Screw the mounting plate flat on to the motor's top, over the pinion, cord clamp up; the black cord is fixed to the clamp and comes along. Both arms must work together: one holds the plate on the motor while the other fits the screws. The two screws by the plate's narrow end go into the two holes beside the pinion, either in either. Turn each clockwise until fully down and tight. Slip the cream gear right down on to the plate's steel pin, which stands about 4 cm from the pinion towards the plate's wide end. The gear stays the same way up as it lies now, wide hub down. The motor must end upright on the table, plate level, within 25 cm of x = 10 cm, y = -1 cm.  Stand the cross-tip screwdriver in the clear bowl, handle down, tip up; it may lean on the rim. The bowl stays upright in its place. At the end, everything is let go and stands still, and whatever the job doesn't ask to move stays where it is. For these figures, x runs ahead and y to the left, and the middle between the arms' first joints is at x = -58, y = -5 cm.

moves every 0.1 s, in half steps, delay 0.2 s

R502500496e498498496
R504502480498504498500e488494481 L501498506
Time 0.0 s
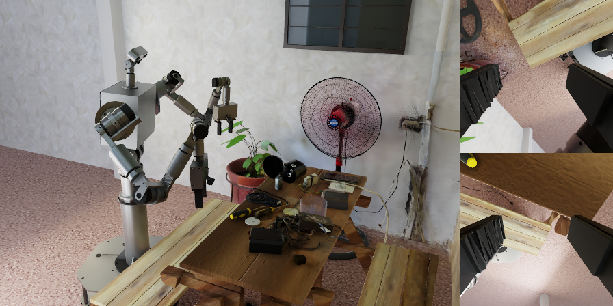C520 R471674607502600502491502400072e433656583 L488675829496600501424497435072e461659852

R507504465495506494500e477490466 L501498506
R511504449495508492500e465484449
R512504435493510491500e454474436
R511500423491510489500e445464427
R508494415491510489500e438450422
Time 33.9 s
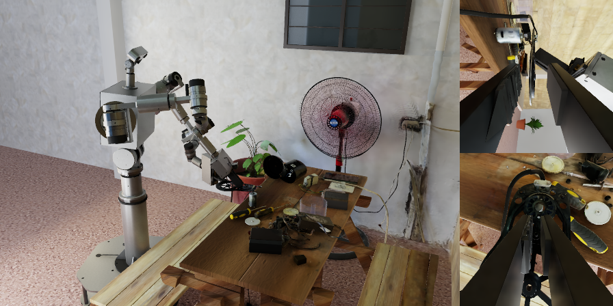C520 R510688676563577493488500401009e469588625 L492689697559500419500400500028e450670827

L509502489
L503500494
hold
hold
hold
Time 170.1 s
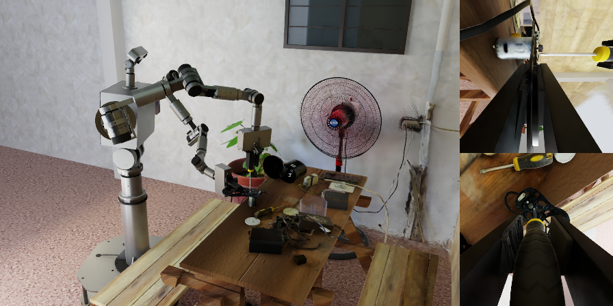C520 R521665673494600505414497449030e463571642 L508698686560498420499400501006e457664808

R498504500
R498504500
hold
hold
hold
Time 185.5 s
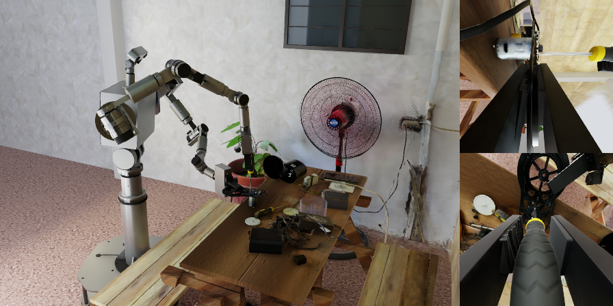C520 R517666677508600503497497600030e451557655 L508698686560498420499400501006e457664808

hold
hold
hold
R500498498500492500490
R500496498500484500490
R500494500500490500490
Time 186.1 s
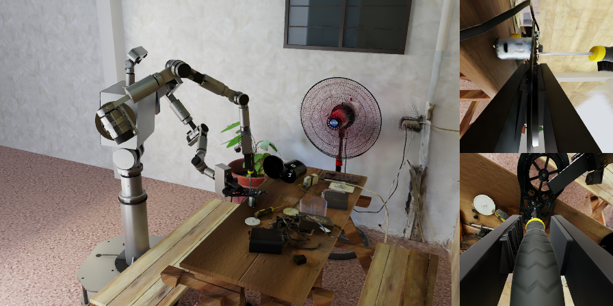C520 R517666677508600503497497600030e452557655 L508698686560498420499400501006e457664808

R502492500
R502488500
R500486500
R500490500
hold
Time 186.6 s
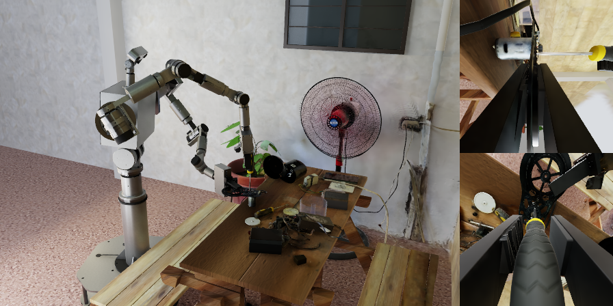C520 R517665676507600503493498600030e452557655 L507697685559498420499400502006e456664808

hold
hold
R500502500
R500504500
R500504500
R500506500500498500490
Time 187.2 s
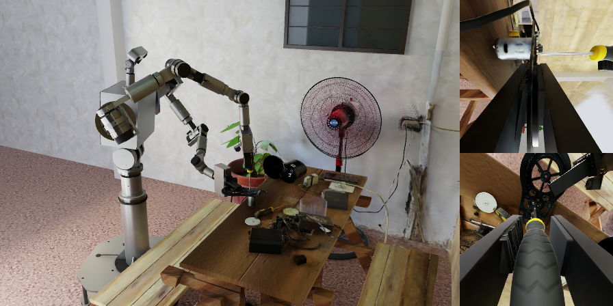C520 R517665676507600503492498600030e451556654 L507697685559498420500400502006e456664808

R498506500
R498506500500498500490
R500504500
hold
hold
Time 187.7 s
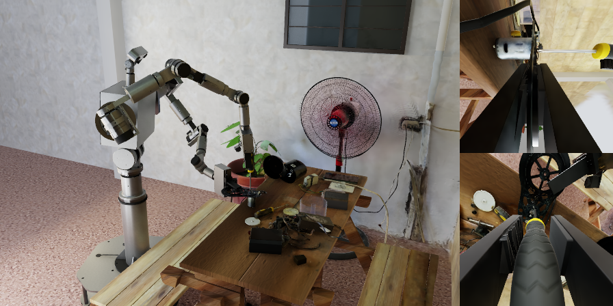C520 R517665677508600503491497600030e452556654 L507698686559499420500400502006e456664808

hold
hold
R500500498500492500490
R500500498500484500490
R500500500500490500490
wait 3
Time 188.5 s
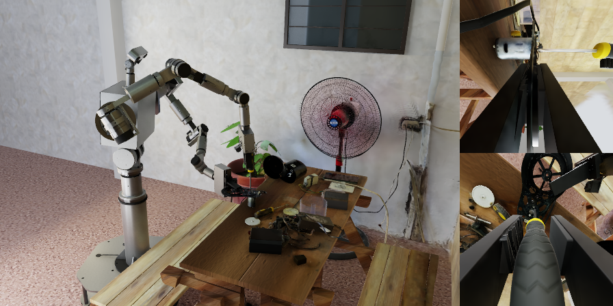C520 R517665676508600504484497599030e452556653 L507698686559499420500400502006e456664808

R500490500
R500480500
R502478498500496500490
R504480498500492500490
R512490495502478500490
R515498492502466500490
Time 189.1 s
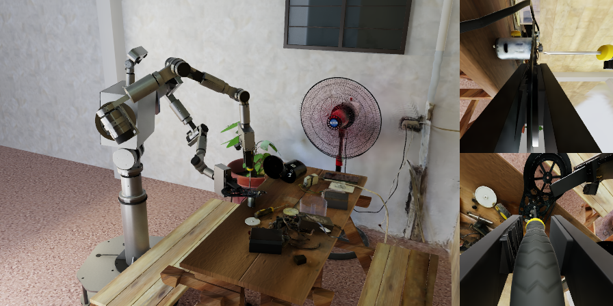C520 R517662676507600504482498598030e452555652 L507698686559499420500400502006e456664808

R515500492500464500490
R517500492500464500490
R515502492500466500490
R515502492500466500490
R512500495500476500490
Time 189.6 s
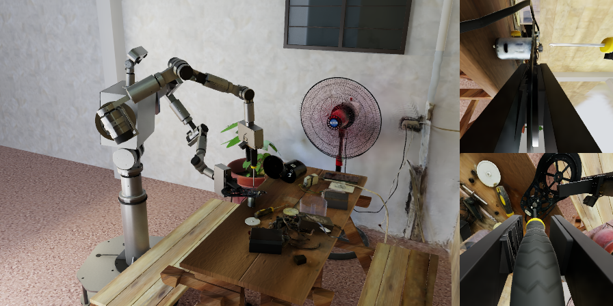C520 R521660674506600506451497587030e455557648 L507698686559499420500400502006e456664808

R508500497500486500490
R504506498500494500490
R502510500
R500510500
R498512500
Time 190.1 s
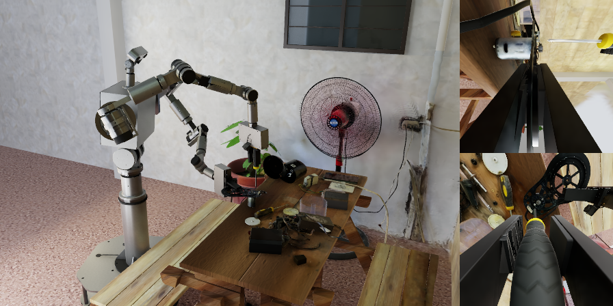C520 R524661673505600507437498578030e457560646 L507698686559499420500400502006e456664808

R498510500
R500506500
hold
hold
hold
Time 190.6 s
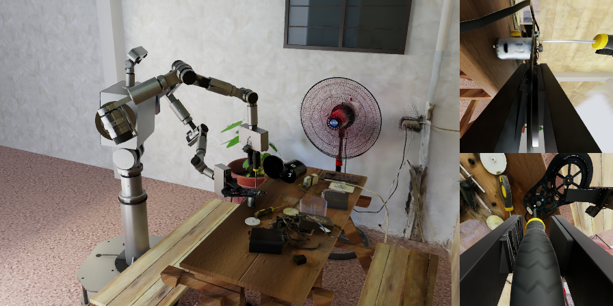C520 R524663673505600507437497578030e458561646 L507698686559499420500400502006e456664808

hold
R498498496
R497496492
R497498494
R498504498
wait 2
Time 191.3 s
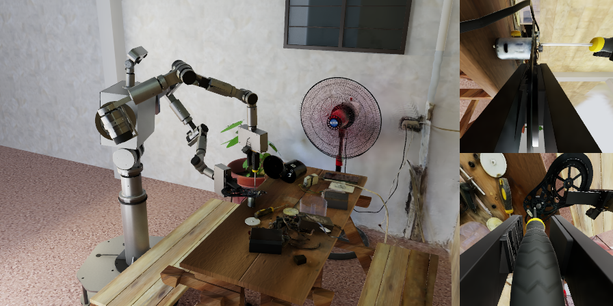C520 R523664672504600507437497578030e458561646 L507698686559499420500400502006e456664808

R500504500
hold
hold
hold
hold
